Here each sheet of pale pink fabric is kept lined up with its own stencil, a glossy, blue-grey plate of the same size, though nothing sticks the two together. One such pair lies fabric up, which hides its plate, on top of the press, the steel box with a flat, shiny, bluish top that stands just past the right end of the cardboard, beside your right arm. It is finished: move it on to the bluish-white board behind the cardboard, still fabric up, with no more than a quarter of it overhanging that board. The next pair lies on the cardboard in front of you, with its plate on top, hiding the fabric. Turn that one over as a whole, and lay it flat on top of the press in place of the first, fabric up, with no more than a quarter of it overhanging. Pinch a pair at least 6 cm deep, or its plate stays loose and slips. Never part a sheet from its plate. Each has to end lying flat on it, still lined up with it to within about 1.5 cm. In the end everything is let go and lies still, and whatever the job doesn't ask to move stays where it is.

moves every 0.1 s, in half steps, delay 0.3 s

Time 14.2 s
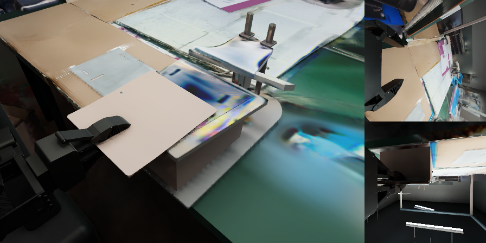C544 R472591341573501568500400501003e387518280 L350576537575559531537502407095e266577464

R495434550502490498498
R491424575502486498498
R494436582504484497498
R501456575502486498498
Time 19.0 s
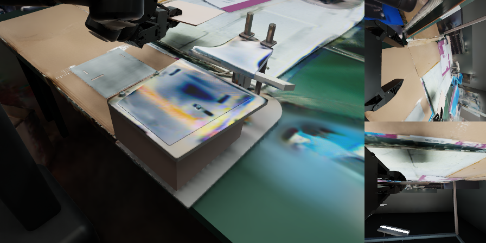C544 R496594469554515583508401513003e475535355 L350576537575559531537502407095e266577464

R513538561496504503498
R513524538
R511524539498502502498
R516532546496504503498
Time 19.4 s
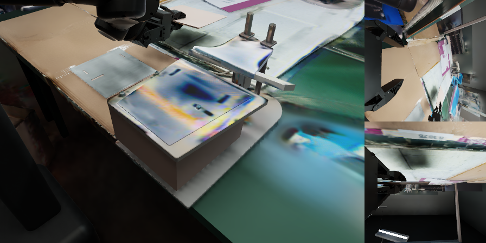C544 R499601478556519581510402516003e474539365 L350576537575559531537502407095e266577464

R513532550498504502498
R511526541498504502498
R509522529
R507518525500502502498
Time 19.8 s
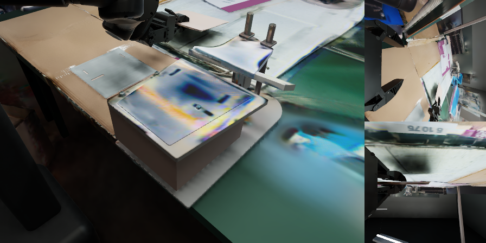C544 R502608487557522579512402518003e471543374 L350576537575559531537502407095e266577464

R505516519
R505510517
R502508514
R502508510
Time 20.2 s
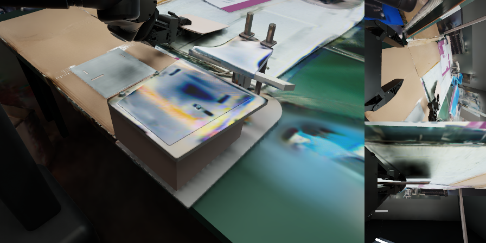C544 R504614492559524577514403519003e468547380 L350576537575559531537502407095e266577464

R502510510
R501510508
R501510508
R499506504
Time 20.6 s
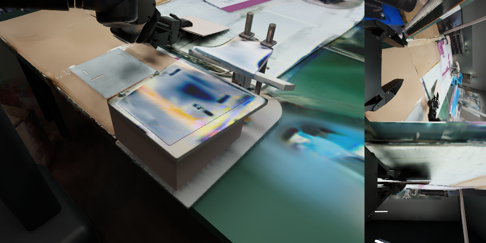C544 R505616494559524577514403519003e467549383 L350576537575559531537502407095e266577464

R496502503
R496502501
R496502501
R496502501
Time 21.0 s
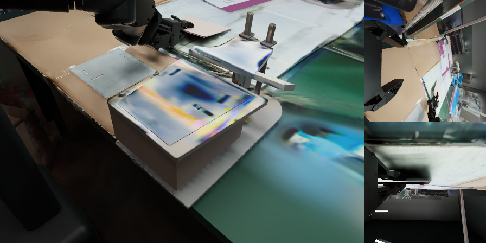C544 R506618495559523577514403519003e466550384 L350576537575559531537502407095e266577464

R496502501
R496502501
R496502501
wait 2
R499494504493500505516
R501488506489500508516
R505484505482500511521
R508494501475502517514
R513490502475500517517
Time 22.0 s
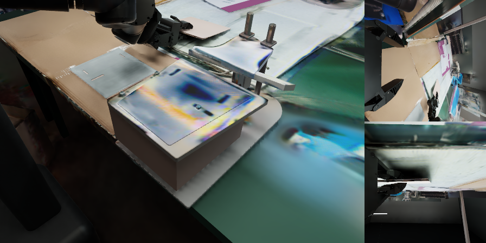C544 R505619496558528577517404522009e466548384 L350576537575559531537502407095e266577464

R509490505475500517512
R508490501476500516516
R508488501476500516511
R501490486485502509509
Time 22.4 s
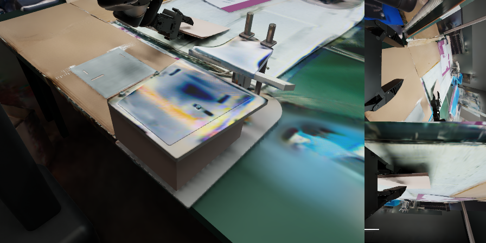C544 R505620496552550569530413539030e467540385 L350576537575559531537502407095e266577464

R490488475494500501505
R477496461
R479492459
R474492458
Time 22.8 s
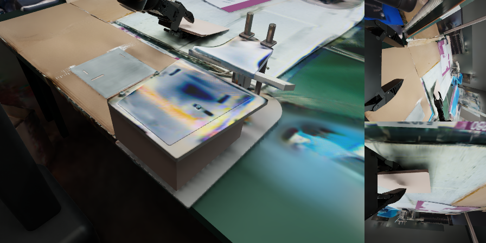C544 R503619494546564561539423551044e467534387 L350576537575559531537502407095e266577464

R474494458
R474494458
R477494461
R486492476
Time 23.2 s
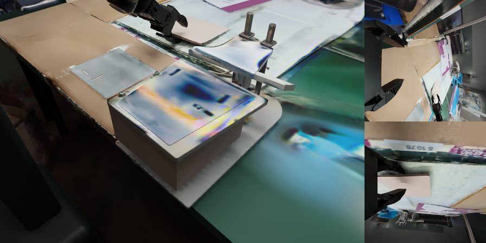C544 R497620486546565561539424552045e470532381 L350576537575559531537502407095e266577464

R491488481
R493482481
R495482481
R496484487
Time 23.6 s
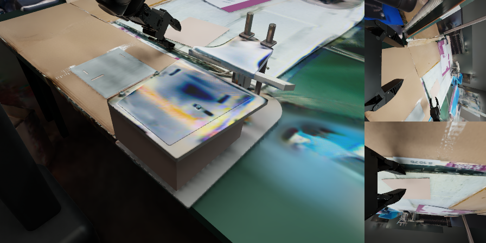C544 R492620479546565561539424552045e472531376 L350576537575559531537502407095e266577464

R498484490
R498484490
R500484490
R498486490
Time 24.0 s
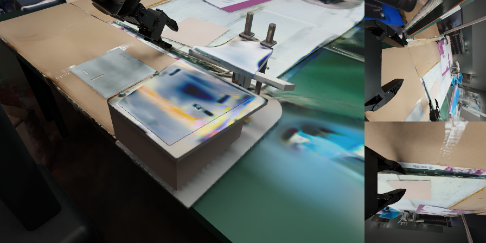C544 R490618475546565561539424552045e472530374 L350576537575559531537502407095e266577464

R501486494
R504488499
R508490501
R508490501
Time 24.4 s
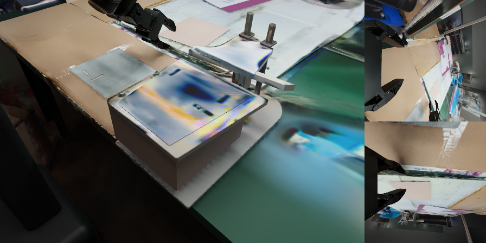C544 R488617473546565561539424552045e473529372 L350576537575559531537502407095e266577464

R508490501
R508492501
R506494501
R504496501
hold
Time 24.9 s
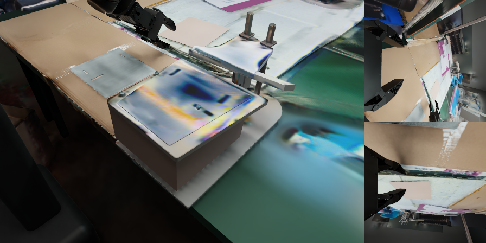C544 R488616473546565561539424552045e473529372 L350576537575559531537502407095e266577464

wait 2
R489502498490488500505
R481504493481474497505
R474506490477468496508
R473510486475468496506
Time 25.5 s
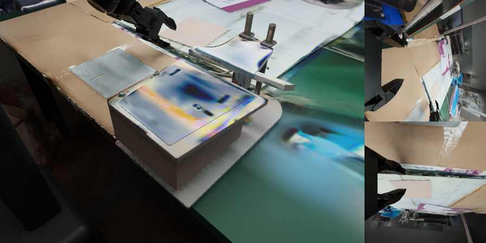C544 R488616473545565561538424553046e473528372 L350576537575559531537502407095e266577464

R474506490477468494508
R476508488477468494506
R474510488475468496509
R479508487475470496507
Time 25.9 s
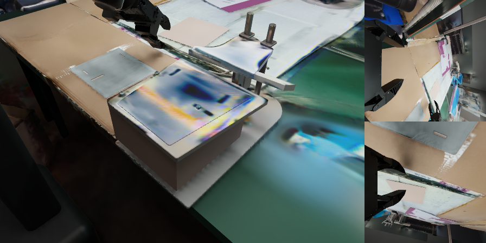C544 R483616472534573559522433571054e472519372 L350576537575559531537502407095e266577464

R482504489477470494509
R480506489477468494506
R480506489477468496508
R482506489477470496506
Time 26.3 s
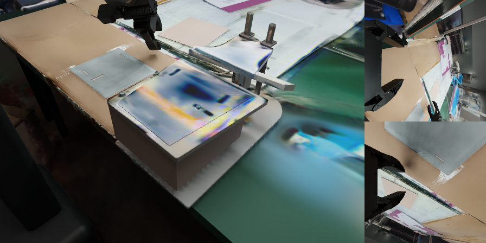C544 R477618470523582552502446584063e470511374 L350576537575559531537502407095e266577464

R482506491477470494509
R480506491477468494506
R480506489477468494509
R482506489475470494506
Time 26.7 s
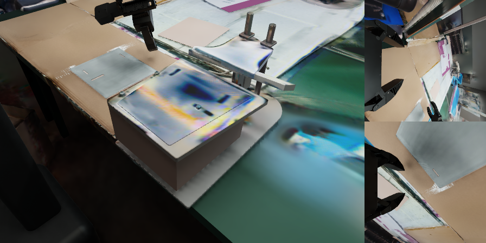C544 R472619468514589542480461590071e467506378 L350576537575559531537502407095e266577464

R480506491475470496509
R482506493477470496506
R491506494487482496500
R491506494489484496506
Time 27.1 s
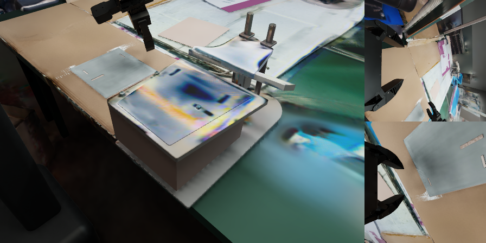C544 R467620466509595529458477588080e463504385 L350576537575559531537502407095e266577464

R486506490485480497505e499516514
R484506493483480497500e499522516
R483506497486482500506
R485506497487482498505
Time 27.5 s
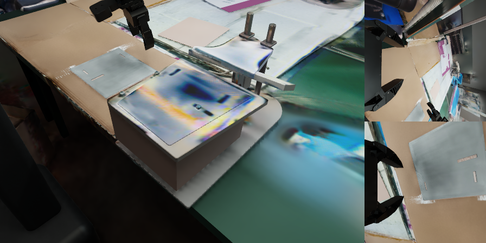C544 R465620465508598520444488582087e461504390 L350576537575559531537502407095e266577464

R487506496487482498500
R487504496487486498500e500522512
R494502499494494499500e505518503
R494504501
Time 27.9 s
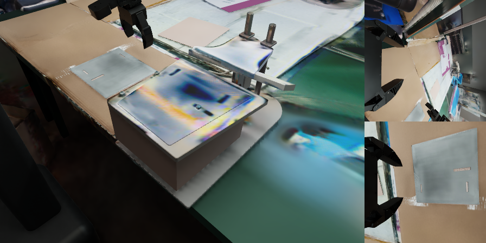C544 R462621464507599511433497574093e460507393 L350576537575559531537502407095e266577464

hold
R499504496
R497504496
R499504496
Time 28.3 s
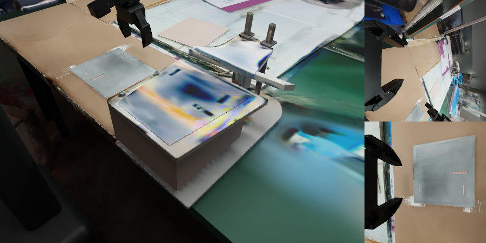C544 R461621464508599508430500572094e459509395 L350576537575559531537502407095e266577464

R499502496
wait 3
R500516498
R497532496
R497540494
R497538496e512536498
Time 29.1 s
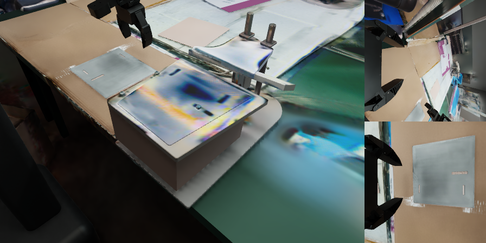C544 R461622464507599507430500571094e460510395 L350576537575559531537502407095e266577464

R498528498e513534494
R498518502
R499510506
R501510506
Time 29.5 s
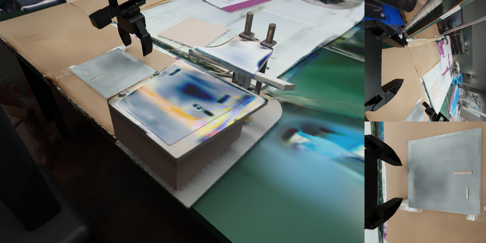C544 R460629462507600507430500571094e461514395 L350576537575559531537502407095e266577464

R499512504
R499512504e507522495
R494508499e512520488
R489502494
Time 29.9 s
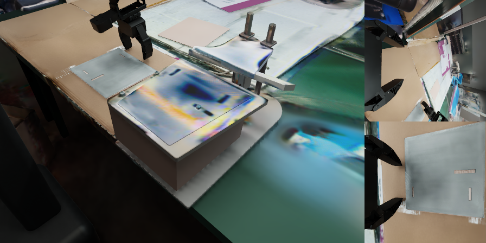C544 R460632462507600507430500572094e462517395 L350576537575559531537502407095e266577464

R483502485
R480502479498496500500
R477502474498492500500
R479502471498492500500
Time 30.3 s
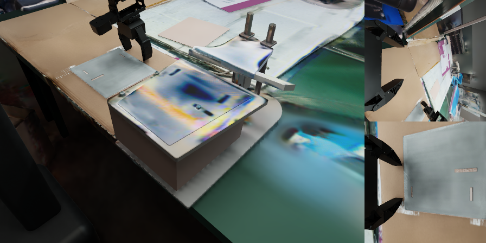C544 R459633462508599508430500572095e463519393 L350576537575559531537502407095e266577464

R478502469498492502500
R478502469498492502500
R478502469498492500500
R478502467498492500500
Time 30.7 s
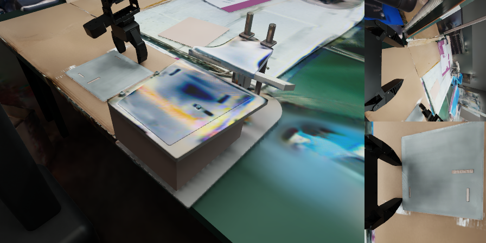C544 R455633457507600507427500569095e464518390 L350576537575559531537502407095e266577464

R478502467498492500500
R480502467498492502500
R482502467496494503500
R484502464
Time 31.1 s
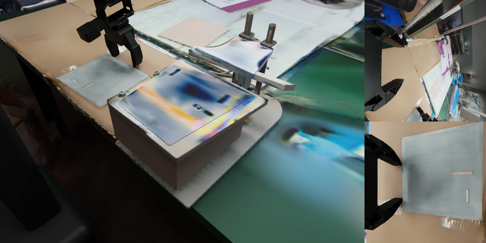C544 R451633452506600507424500564095e466516387 L350576537575559531537502407095e266577464

R485502464496496501500
R487502464
R489502463
R489502461498498500500
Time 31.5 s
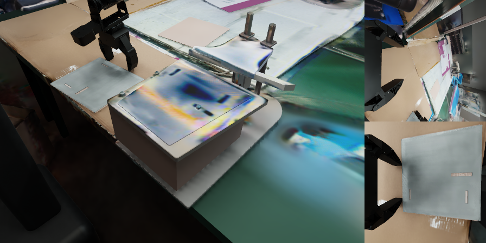C544 R448633446504600506421499562095e467515384 L350576537575559531537502407095e266577464

R487502462496496503500
R487502464
R487502464
R487502462498498500500
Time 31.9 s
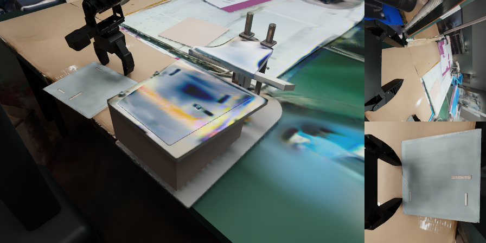C544 R445633439503600505420500560095e469514380 L350576537575559531537502407095e266577464

R487502462496496501500
R489502461
R489502461496498501500
R487502464
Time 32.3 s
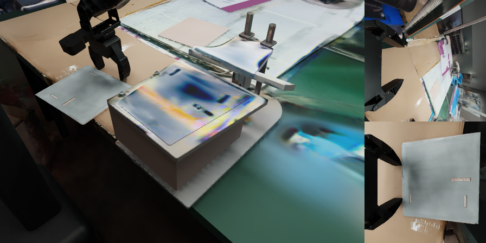C544 R443633433502600504419499559095e470513376 L350576537575559531537502407095e266577464

R489502473
R490502479
R499492494
R507484505
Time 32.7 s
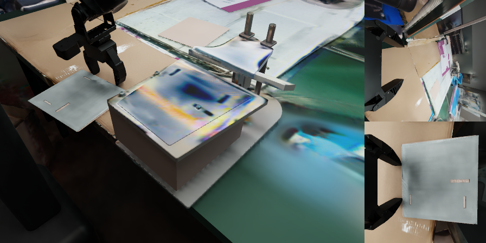C544 R440633426502600503419500558095e471513372 L350576537575559531537502407095e266577464

R510466510
R508454509
R503450508
R501450504
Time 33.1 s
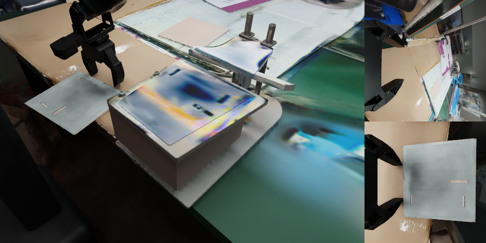C544 R440632424501600501419500558095e471512371 L350576537575559531537502407095e266577464

R501468504
R503488506
R500498502
hold
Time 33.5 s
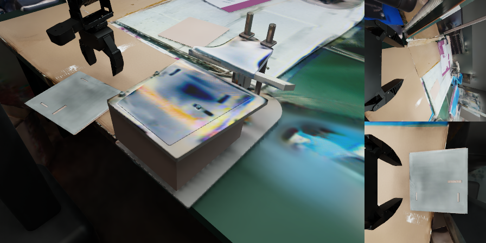C544 R441622425501600502419500558095e470507367 L350576537575559531537502407095e266577464

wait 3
R497488507515502505495
R494476513529508513495
R492474510533512516491
R491476508533510514492
R489480504533510516490
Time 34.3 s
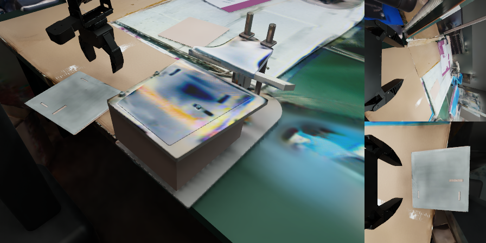C544 R440621426500600506419497558094e470506365 L350576537575559531537502407095e266577464

R489480504533512516493
R488484502533512514490
R486484500533512514493
R485486495533514514490
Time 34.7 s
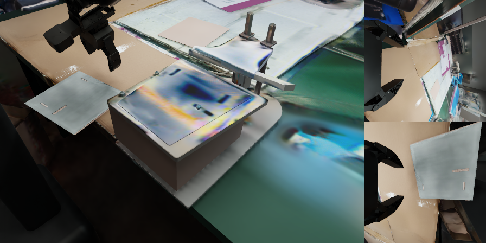C544 R439615429490593534426470560083e471512342 L350576537575559531537502407095e266577464

R484488493533514514493
R480490489533514514490
R479492485533516512493
R475492476533518514489
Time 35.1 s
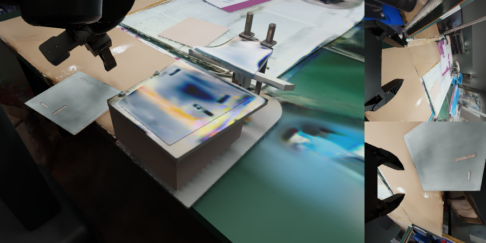C544 R437611430486581557435449556073e466524321 L350576537575559531537502407095e266577464

R474494470531518515492
R473494460529518515488
R469494453529520515492e337558415
R469496442527522515488e329528427
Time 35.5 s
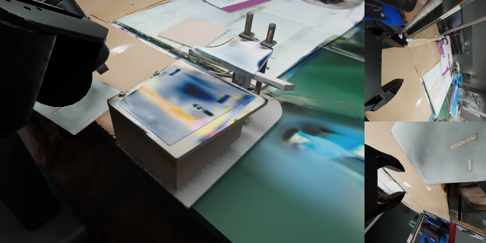C544 R434609427488563577445431548062e450540300 L350576537575559531537502407095e266577464

R464496435525522516491
R476500454514516512494
R476502454510514510493
R472498444514516512495
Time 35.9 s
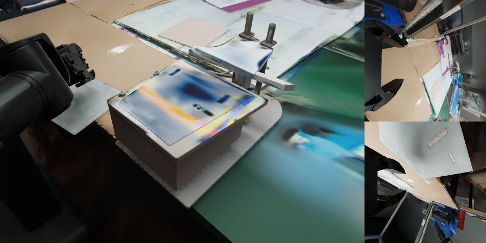C544 R429607417495543590458417537050e420550284 L350576537575559531537502407095e266577464

R468502435513518514500
R468504435509516515500
R470506432506516513500
R469506430506516513500
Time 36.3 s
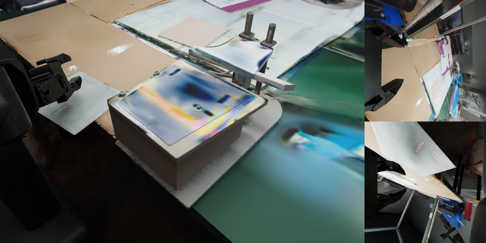C544 R423606407502533594468411532042e398543280 L350576537575559531537502407095e266577464

R477506451504512509500
R477508451504512509500
R473506442508512511500
R471512438504512511500
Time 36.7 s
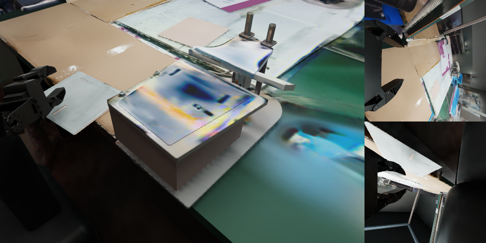C544 R418605394510527596479407529042e383531280 L350576537575559531537502407095e266577464

R471518440504514511500
R469522439506516513500
R476520456504510509500
R483528462504510509500e498504500
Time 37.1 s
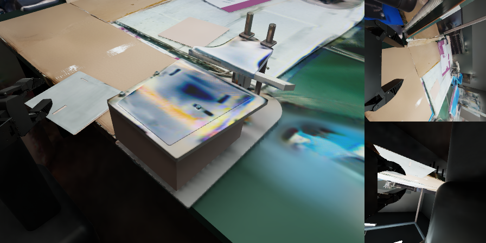C544 R413606383516523596487404525042e376524282 L350576537575559531537502407095e266577464

R487534464506512509500e502516498
R486538466504510509500
R495534481503508508500
R503530491505506505500
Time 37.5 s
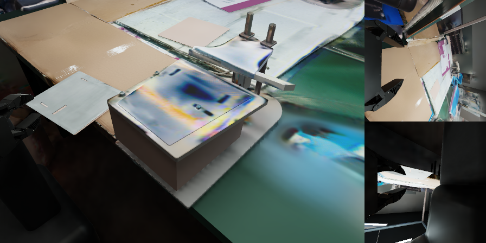C544 R410610375522520595495403522042e373522284 L350576537575559531537502407095e266577464

R503524495505504505500
R501520496
R500516498503502504500
R500514498
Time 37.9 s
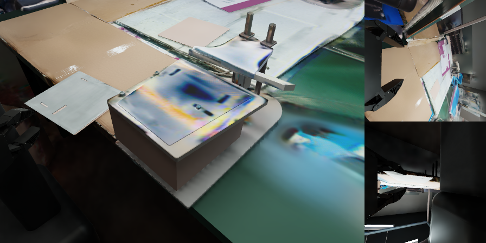C544 R409617370527519594501402519042e372528283 L350576537575559531537502407095e266577464

R500514498503504504500
R502514498
R500512498
R498506500
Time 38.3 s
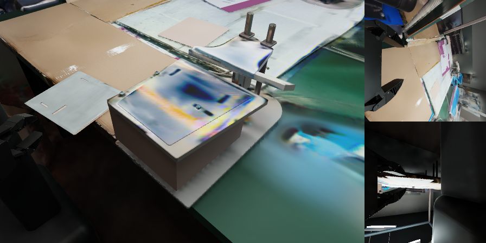C544 R409620370528518594503402518042e373531283 L350576537575559531537502407095e266577464

hold
hold
hold
R503510520516500497493
